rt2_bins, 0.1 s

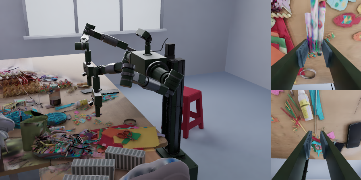R 471 -172 145, 1 0 -100, 2 -100 0, 19. L 511 207 67, 0 1 -100, -14 -99 -1, 29. Base. Head 0 49. Camera 902 1838 835, -35 -87 -34, -93 37 0

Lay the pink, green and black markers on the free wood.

0 128 128 128 128 128 128 199 109 118 127 128 128 129 205 128 128 128 128 128
